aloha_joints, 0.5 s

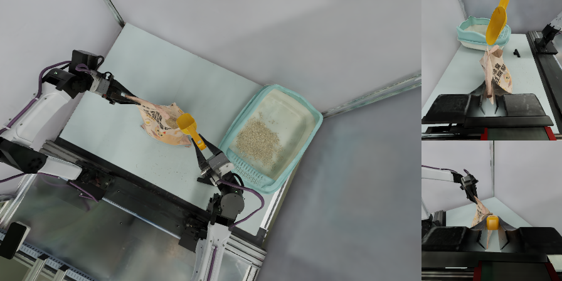R joints 8 75 55 34 -51 12, 354 -116 373, 49 86 16, 87 -50 0, 21. L joints 3 105 89 -47 79 66, 396 169 252, 14 -97 -17, -99 -14 -5, 11. Camera 313 -176 907, 11 4 -99, 44 -90 1
[0.046, 1.828, 1.555, -0.828, 1.371, 1.143, 0.13, 0.140, 1.303, 0.957, 0.597, -0.887, 0.201, 0.24]

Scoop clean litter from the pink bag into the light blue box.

[0.043, 1.775, 1.491, -0.830, 1.371, 1.099, 0.00, 0.116, 1.265, 0.944, 0.572, -0.948, 0.217, 0.00]
